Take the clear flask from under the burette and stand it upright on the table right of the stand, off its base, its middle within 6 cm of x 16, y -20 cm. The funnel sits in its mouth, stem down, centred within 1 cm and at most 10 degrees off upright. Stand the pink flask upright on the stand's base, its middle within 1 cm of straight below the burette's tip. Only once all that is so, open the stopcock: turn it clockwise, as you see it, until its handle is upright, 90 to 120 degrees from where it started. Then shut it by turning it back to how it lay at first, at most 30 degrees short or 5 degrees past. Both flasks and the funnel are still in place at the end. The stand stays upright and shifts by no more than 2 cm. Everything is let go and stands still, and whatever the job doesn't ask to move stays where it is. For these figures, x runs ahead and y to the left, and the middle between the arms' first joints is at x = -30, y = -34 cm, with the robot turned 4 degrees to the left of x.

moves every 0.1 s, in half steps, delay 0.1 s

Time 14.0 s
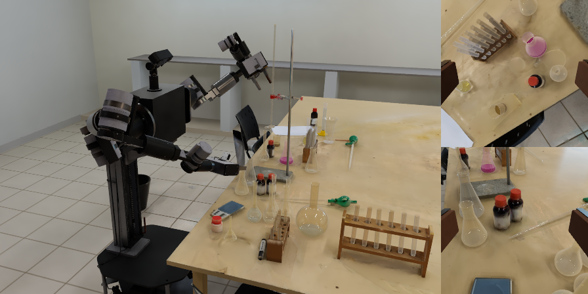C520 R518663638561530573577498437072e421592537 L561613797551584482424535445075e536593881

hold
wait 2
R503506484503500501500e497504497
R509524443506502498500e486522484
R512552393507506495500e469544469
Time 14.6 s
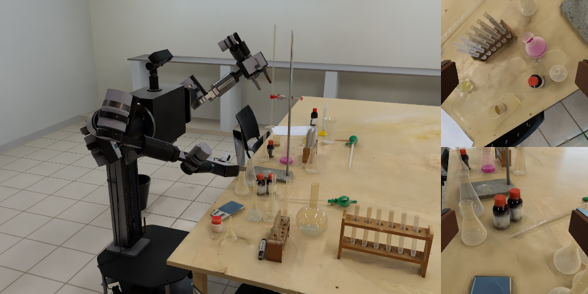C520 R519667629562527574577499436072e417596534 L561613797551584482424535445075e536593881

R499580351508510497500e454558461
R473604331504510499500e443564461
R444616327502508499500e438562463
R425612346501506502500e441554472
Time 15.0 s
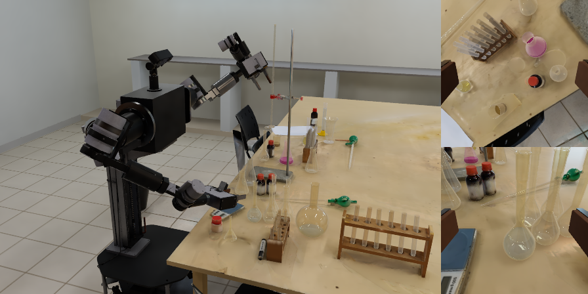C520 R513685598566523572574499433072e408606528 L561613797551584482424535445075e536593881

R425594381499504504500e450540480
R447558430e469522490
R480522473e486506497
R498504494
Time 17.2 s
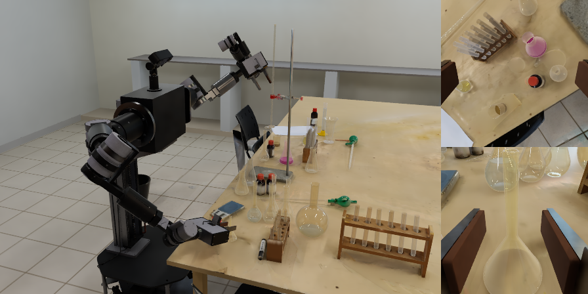C520 R512706592567525570572500431033e411619526 L561613797551584482424535445075e536593881

R507502508500500500491
R510502509500500500492
R510502509
R505502507500500500474
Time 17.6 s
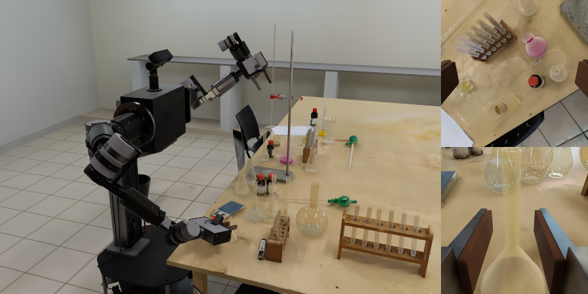C520 R514706593567525570572500431026e413620526 L561613797551584482424535445075e536593881

R501500502500500500474
hold
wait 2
R500492500
R500484500
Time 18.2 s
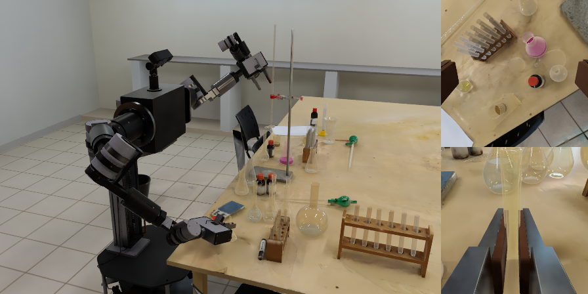C520 R514706594567525570572500431006e413620526 L561613797551584482424535445075e536593881

R500480500
R500480500
R500480500
R500480500
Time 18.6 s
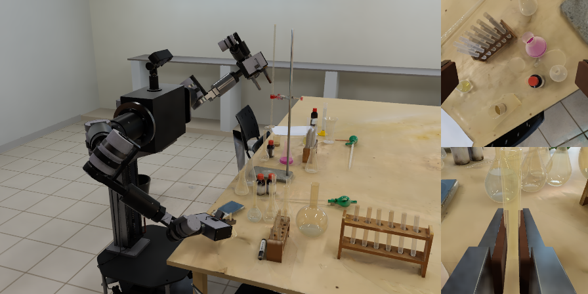C520 R514702594567525570572500431006e412617526 L561613797551584482424535445075e536593881

R502488499
hold
hold
hold
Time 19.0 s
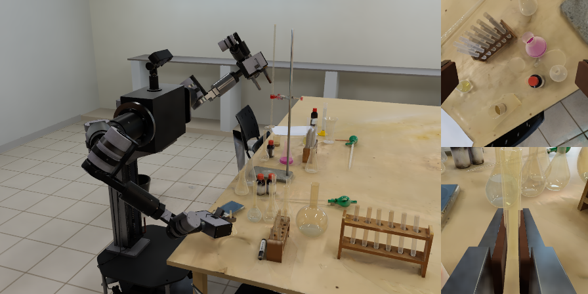C520 R514700594567525570572500431006e413616527 L561613797551584482424535445075e536593881

R503496509503498501496e507498502
R513484536512498504496e522502507
R523466570527498509496e541506513
R532452601542496515496e561512521
R537440625551494518496e576518528
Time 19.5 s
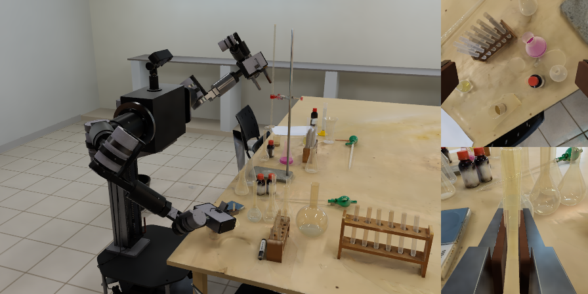C520 R519693608564515575573519434006e421617530 L561613797551584482424535445075e536593881

R537428644558492524496e586522537
R536418657564490530496e594526547
R534412664572488535496e601534557
R529410662574486541496e601540568
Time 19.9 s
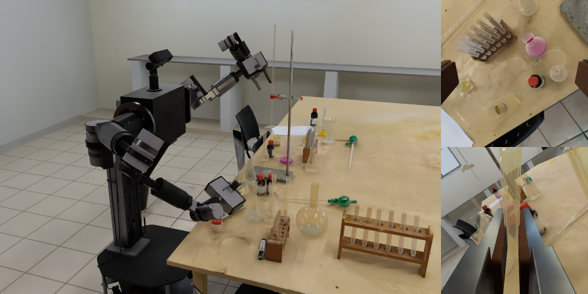C520 R528672646558485580564569466006e443624542 L561613797551584482424535445075e536593881

R525412657575486543496e598542575
R521416646576486545496e591546582
R517426634573484548496e582546585
R513436623569482549496e572544587
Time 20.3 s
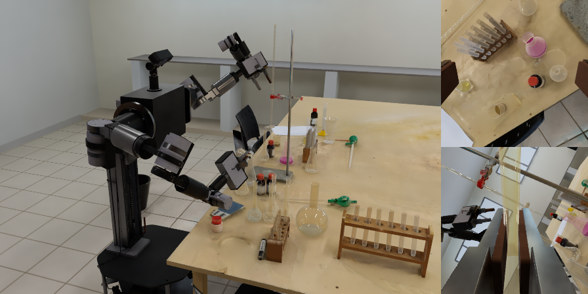C520 R533655673559464572539591514006e460633557 L561613797551584482424535445075e536593881

R509448607564484547496e560542584
R508460593556486543496e550538580
R505472579546486539496e539532571
R502480563538490533496e528526560
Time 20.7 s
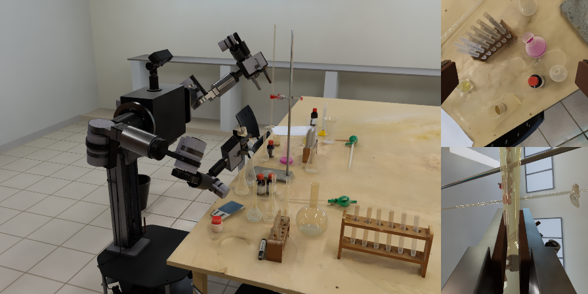C520 R535645694566456561504583556006e471641573 L561613797551584482424535445075e536593881

R502488546528492524496e521520546
R499494528516494514496e511512526
R499498509506500504496e503506509
hold
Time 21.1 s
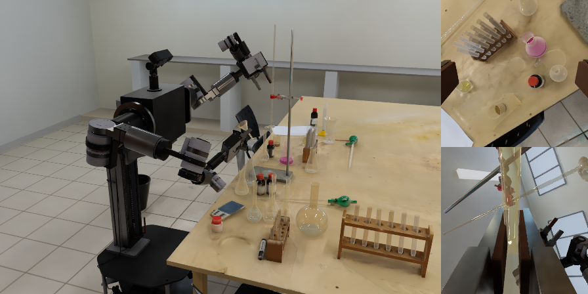C520 R535643700569455556492573567006e475644581 L561613797551584482424535445075e536593881

hold
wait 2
R507512508512500510496e505516519
R524544530545502535496e515564571
R532586552574506558496e516612626
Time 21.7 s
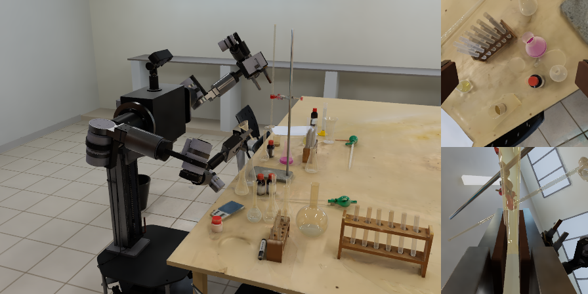C520 R538648702576456548485560579006e476652590 L561613797551584482424535445075e536593881

R519616565586510567496e502628657
R500614564578514561496e486610650
R487576547550510539496e484568602
R491530522518502515496e491524539
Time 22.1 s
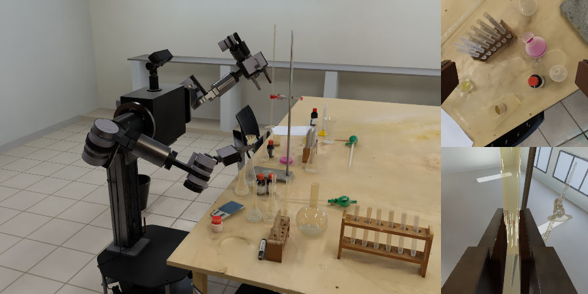C520 R540670714595474520479501598006e476671615 L561613797551584482424535445075e536593881

R498506505
hold
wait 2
R502506499
R504512501
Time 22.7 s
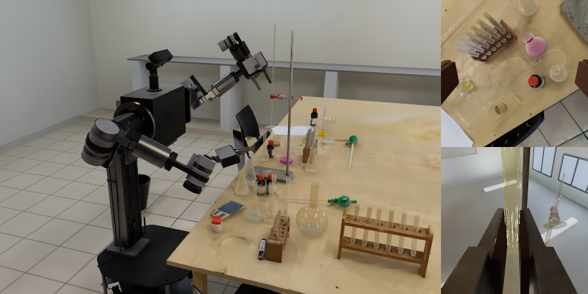C520 R540670714595475520479500598006e475674617 L561613797551584482424535445075e536593881

R504514501
R502508499e484530497
R500508500e482536496
R501514497
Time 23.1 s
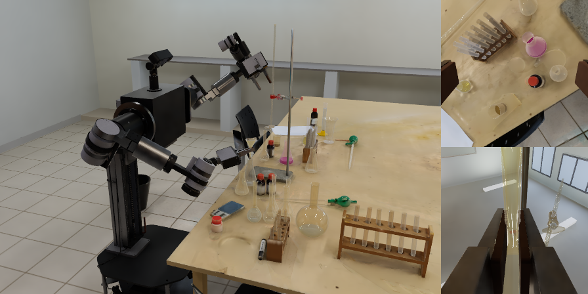C520 R541673714595475520479500598006e473677617 L561613797551584482424535445075e536593881

R502512499
R502508499
R500508500e485524499
R500508500e482530498
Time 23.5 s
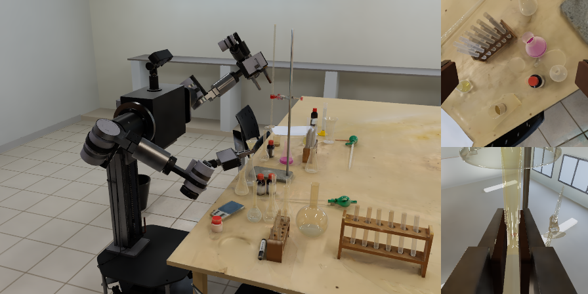C520 R541674715595475520479500598006e472680617 L561613797551584482424535445075e536593881

R501510497
R500508500
R500506500
R500506500e487520498
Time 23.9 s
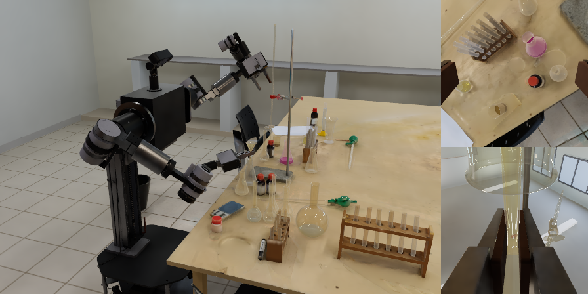C520 R541676714595475520479500598006e469684616 L561613797551584482424535445075e536593881

Re485524499
R501504497
R499504498
R500506500
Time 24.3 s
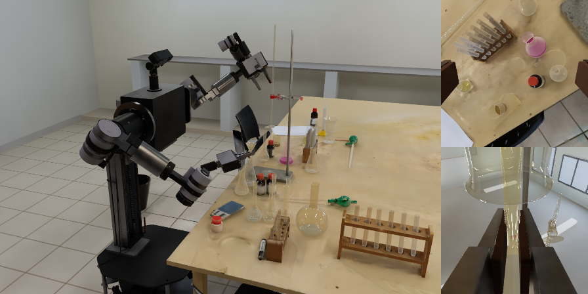C520 R541677714595475520479500598006e467687616 L561613797551584482424535445075e536593881

R500506500e487518500
R500504500e485522501
R499506498
R500506500
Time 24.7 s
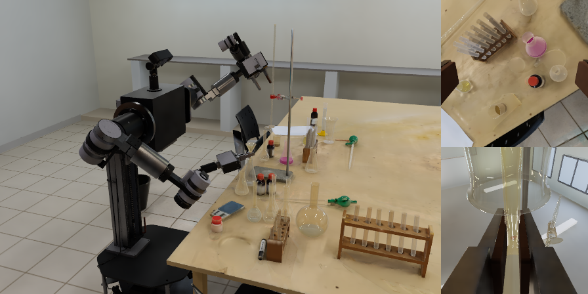C520 R541678714595475520479500598006e466689616 L561613797551584482424535445075e536593881

R500506500
hold
R500502500500500500514e490514502
R500500500500500500505e490514502
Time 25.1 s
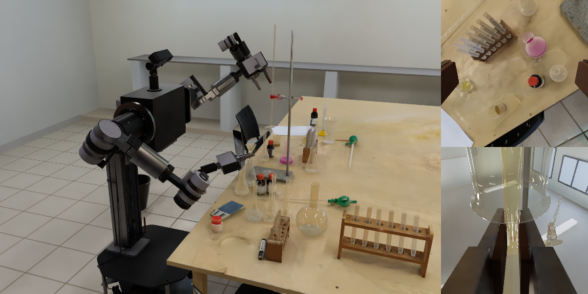C520 R541678714595475520479500598014e465689616 L561613797551584482424535445075e536593881

R501502497500502500495
R500500500499500498494
R498500501500500500494
R500500500500500500494
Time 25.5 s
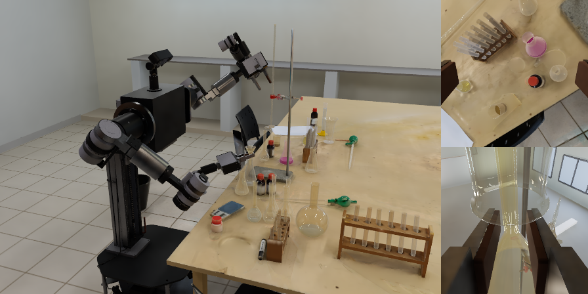C520 R541679714595475520480500598016e465691616 L561613797551584482424535445075e536593881

R500502500497500514514
R500504500494500530500
R500502500495500532496
R500500500495500532493
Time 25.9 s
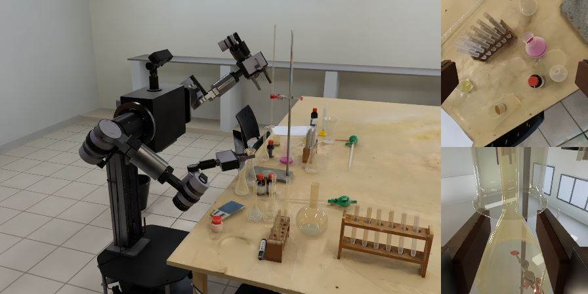C520 R541680714598493520480500598029e465690616 L561613797551584482424535445075e536593881

R499498503497500516504
Re494508502
hold
hold
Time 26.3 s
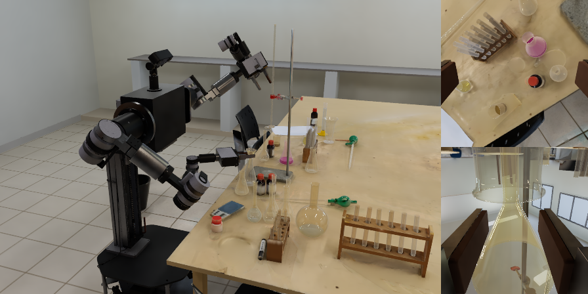C520 R541680714598500520480500598032e465690616 L561613797551584482424535445075e536593881

hold
hold
R500500500500500500510
R500500500500500500510
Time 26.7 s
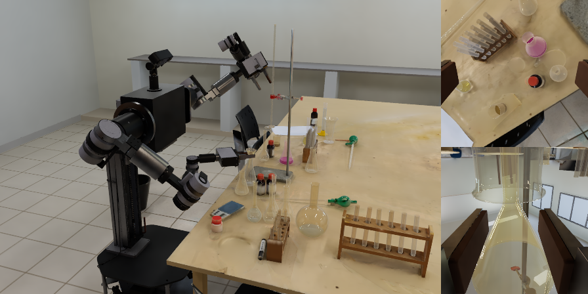C520 R541679714598500520480500598039e465690616 L561613797551584482424535445075e536593881

hold
hold
hold
hold
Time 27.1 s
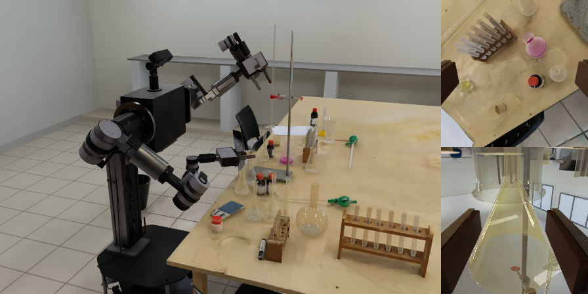C520 R541680714598500520480500598041e465690616 L561613797551584482424535445075e536593881

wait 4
R499504498
R497506497498500501500
R495508498
R495508498497500499500
R497508497
R499508498
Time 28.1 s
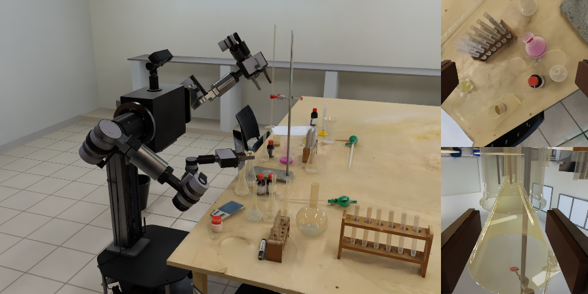C520 R540681714598500520480502598042e464691616 L561613797551584482424535445075e536593881

R500508500e489516498
R500508500e487516500
R500506500500500500525
R500500500500500500525
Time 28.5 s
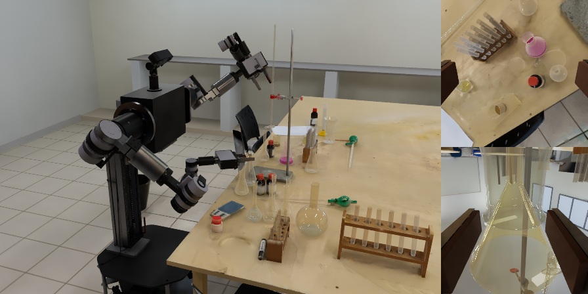C520 R540683714598500520480502598060e463693616 L561613797551584482424535445075e536593881

R500500500500500500506
hold
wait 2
R490498497
R482494496
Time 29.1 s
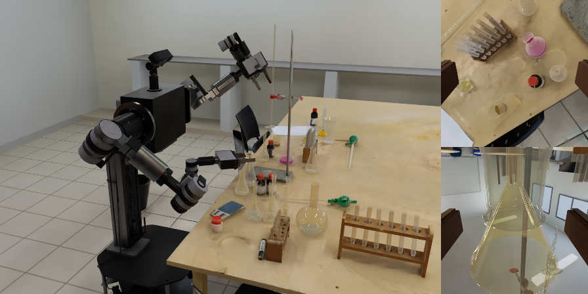C520 R540682713598500520480502598066e462693615 L561613797551584482424535445075e536593881

R477494496500500500505
R477496496
R489498498
R489498498e489514498
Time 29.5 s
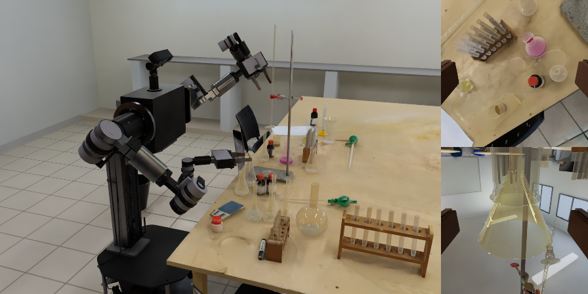C520 R536681713598500520480502598071e461695615 L561613797551584482424535445075e536593881

R484496497e487516498
R487496498
R486490497
R483486495503500501500
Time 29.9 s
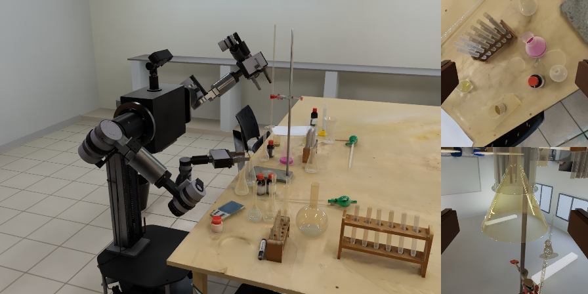C520 R532679712598500520480501598071e460696615 L561613797551584482424535445075e536593881

R487482498
R491480499
R491480499
R491478499503498501500
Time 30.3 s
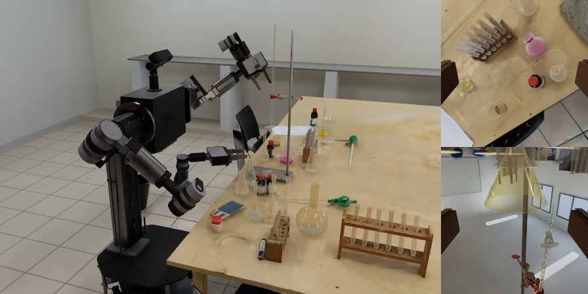C520 R530676711598500520480501598071e460696615 L561613797551584482424535445075e536593881

R496486499e494506502
Re492508503
hold
hold
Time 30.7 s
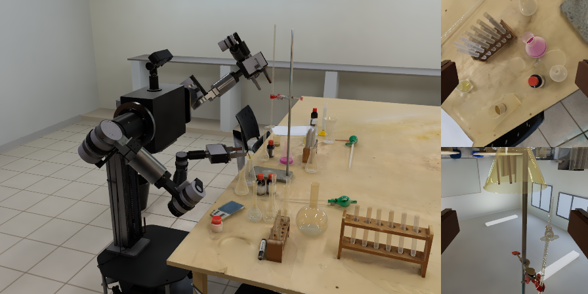C520 R529674711598501521479499598071e460697615 L561613797551584482424535445075e536594881

hold
L501504497501502502500e503504501
L505518490498508507500e507516502
L508534480496516512500e511534507
L509548473493522517500e515548507
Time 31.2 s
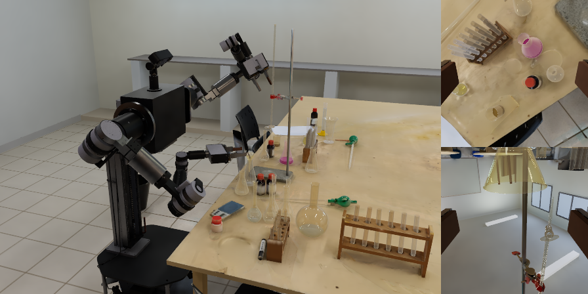C520 R529674711598501521479499598071e460697615 L562616795546586478419531450075e537598881

L514562467490526520500e517562511
L517572464487530522500e516574514
L517576466485532523500e511582517
L520580467480530522500e505586519
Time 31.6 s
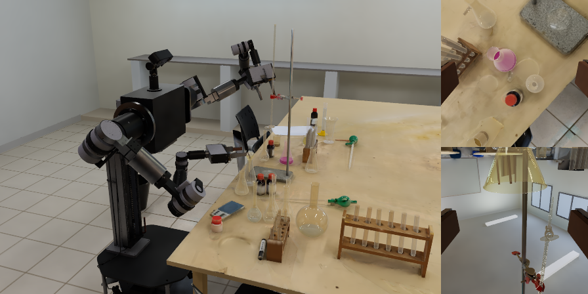C520 R529674711598501521479499598071e460697615 L565631787524589461406512470075e540613885

L526584471476528522500e496592525
L530586478473526518500e489594528
L536586487471520513500e479590531
L542586498471514508500e470584534
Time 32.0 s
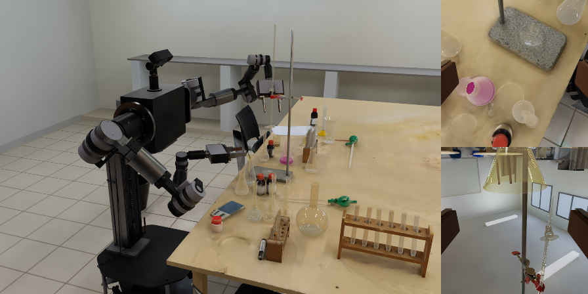C520 R529674711598501521479499598071e460697615 L572648781504579439401496489075e538632890

L544588510474508505500e465576534
L545588520475504503500e459568534
L546588528478500499500e457558533
L545586535483496495500e457548533
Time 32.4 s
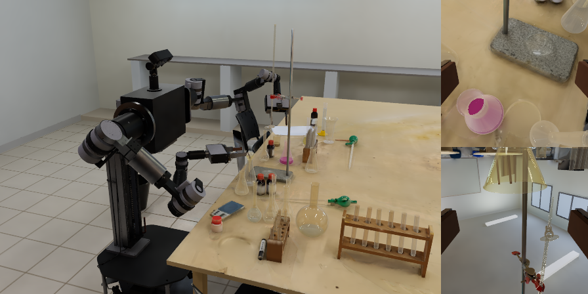C520 R529674711598501521479499598071e460697615 L584669785501564423400495494075e529648898

L540578541487494494500e458538530
L534570541490494495500e462528524
L528560537494494494500e469522520
L519544529496496495500e478514515
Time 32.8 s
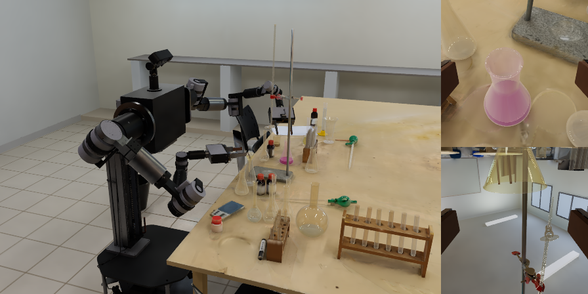C520 R529674711598501521479499598071e460697615 L591681792507559419400499490075e522654903

L509524518e488506509
L502508506e495502504
hold
hold
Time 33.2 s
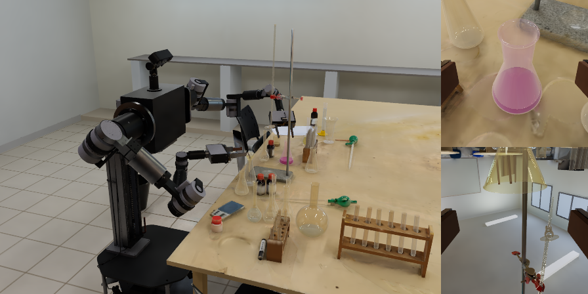C520 R529674711598501521479500598071e460697615 L592684794508558419401500490075e520656904

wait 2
L502506493
L501512485
L500514483500498500495
L500514483500498500495
L498514484500500500494
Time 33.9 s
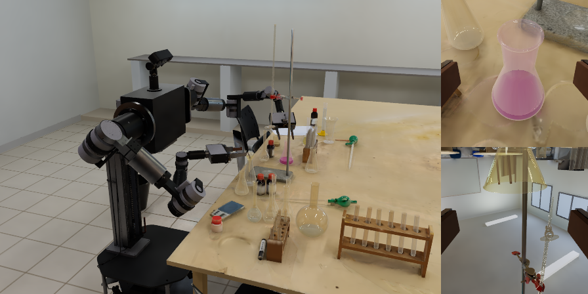C520 R529674711598501521479500598071e460697615 L593687791509558419401500489070e521657903

L498512484
L500512483500500500495
L500512481
L500512481501500502495
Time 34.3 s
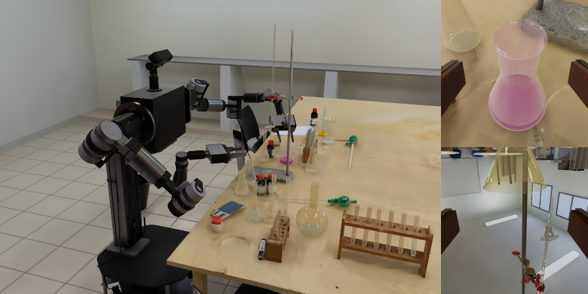C520 R529674711598501521479500598071e460697615 L593690787509558419401500489065e522658901

L501510480
L501506480500500500493
L501506480500500500494
L503504480500500500492
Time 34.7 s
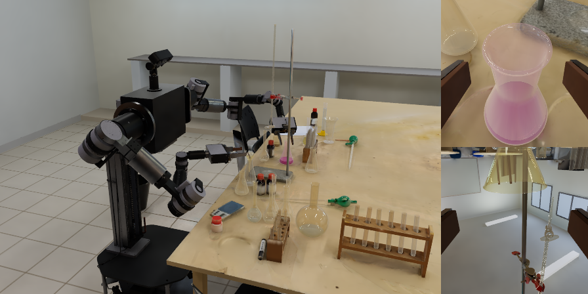C520 R529674711598501521479500598071e460697615 L593692783509558419401500489058e524659899

L501502480500500500493
L500502487
L501502496500502500471
L500500500500500500471
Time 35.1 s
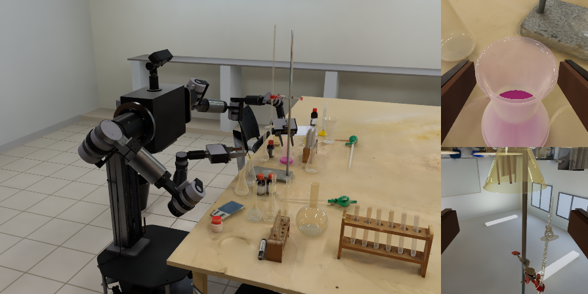C520 R529674711598501521479500598071e460697615 L593692780509558419401500489034e526659898

L500498500499500498489
L500500500500500500490
L500500500500500500490
L500490500
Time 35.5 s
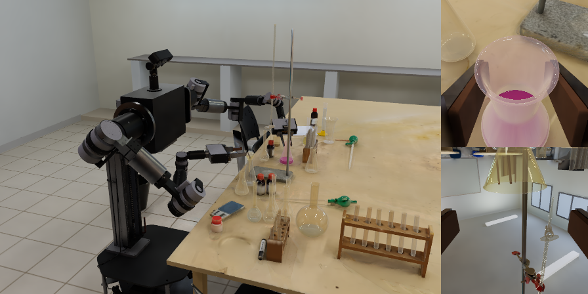C520 R529674711598501521479500598071e460697615 L593692780509558419401500489034e526659898

L500482500
L502478499
L502478499
L500478500
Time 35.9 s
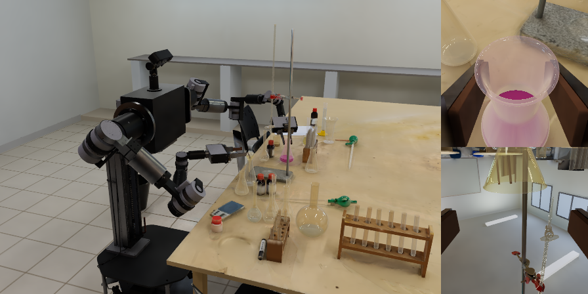C520 R529674711598501521479500598071e460697615 L593688780509558419401500489034e526658897

L500478500
L500478500
L500478500
L500488500
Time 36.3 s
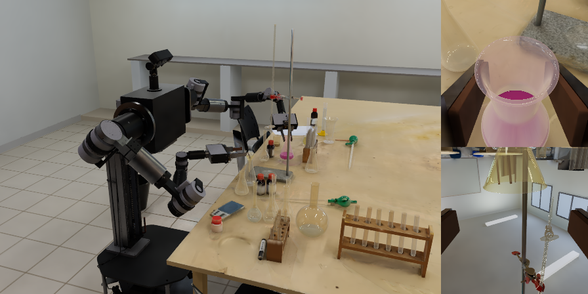C520 R529674711598501521479500598071e460697615 L593684780509558419401500489034e527657897

hold
hold
hold
L487502469500506500490e514504484
L449504395501520502490e546514445
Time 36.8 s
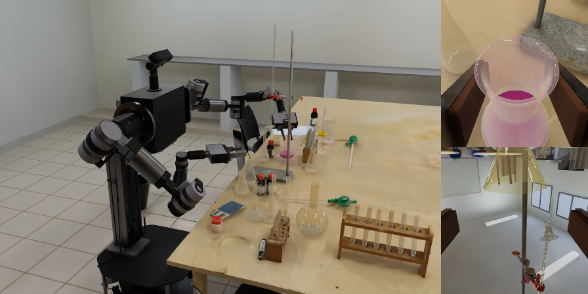C520 R529674711598501521479500598071e460697615 L592683778507558419400500491034e530657893

L402504325499536503490e575520402
L371498302498542501490e580518380
L368496329499540498490e568512384
L408496393501528497490e542504421
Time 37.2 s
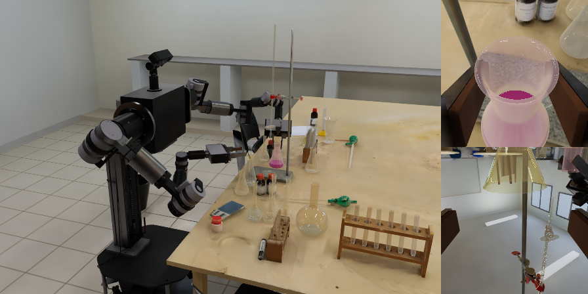C520 R529674711598501521479500598071e460697615 L567684740484558420402499520034e542660876

L465496462502510499490e516500469
L495498493
hold
hold
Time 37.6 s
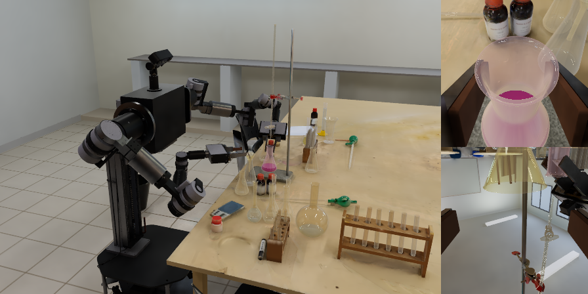C520 R529674711598501521479500598071e460697615 L563683735480558421403500524034e546661869

hold
L500508500
L500518500
L500518500
L500514500
L500512500
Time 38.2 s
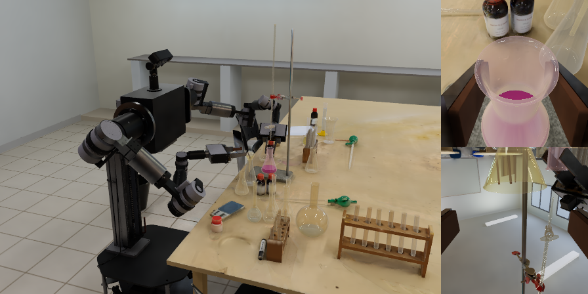C520 R529674711598501521479500598071e460697615 L563686735480558421403500524034e546662869

L498510501
L498506501500500500521
L500502500500500500521
L500500500499500498508
